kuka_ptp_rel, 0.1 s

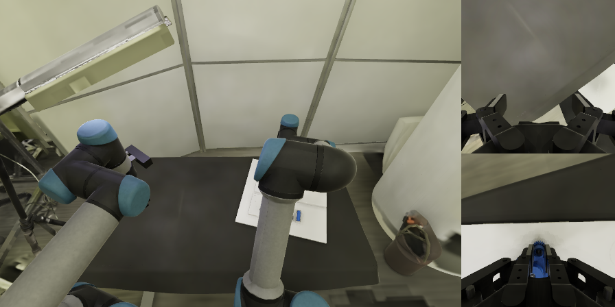R joints -198 -54 90 -126 -90 2, 676 -327 40, 0 0 -100, -34 -94 0, 14. L joints -204 -117 115 -90 -90 17, 331 247 320, 2 -2 -100, -66 -75 0, 85. Camera -113 -48 970, 69 -2 -72, -5 -100 -2

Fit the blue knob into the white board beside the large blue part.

R: PTP_REL {A1 0.00, A2 0.05, A3 0.03, A4 -0.08, A5 0.00, A6 0.00}
R: GRIP(0.0)
